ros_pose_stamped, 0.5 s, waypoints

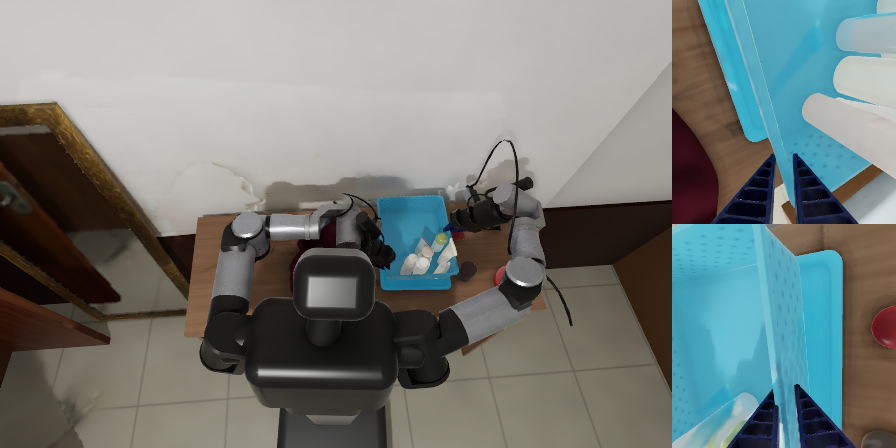R 434 -399 121, 24 46 -86, 3 -89 -46, 14. L 298 -187 115, 2 -47 -88, -16 -87 46, 16. Camera -195 -33 1263, 49 1 -87, 1 -100 0
right_pose: {position: {x: 0.4338, y: -0.3986, z: 0.1211}, orientation: {x: -0.964, y: 0.013, z: -0.120, w: 0.238}}
right_gripper: {position: 0.0141}
left_pose: {position: {x: 0.2975, y: -0.1873, z: 0.1149}, orientation: {x: 0.967, y: -0.075, z: 0.028, w: 0.240}}
left_gripper: {position: 0.0159}

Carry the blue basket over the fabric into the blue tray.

right_pose: {position: {x: 0.4301, y: -0.4058, z: 0.1064}, orientation: {x: -0.965, y: 0.015, z: -0.113, w: 0.236}}
right_gripper: {position: 0.0000}
left_pose: {position: {x: 0.3014, y: -0.1937, z: 0.1027}, orientation: {x: 0.967, y: -0.072, z: 0.032, w: 0.244}}
left_gripper: {position: 0.0000}
